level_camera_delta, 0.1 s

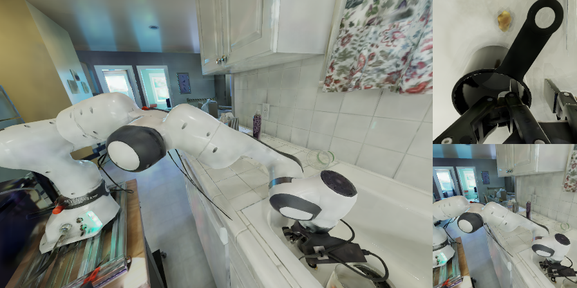R 264 545 333, 3 97 26, -100 3 1, 34. Camera 585, -3 38 92, 100 7 0

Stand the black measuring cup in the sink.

R502492500500500500501
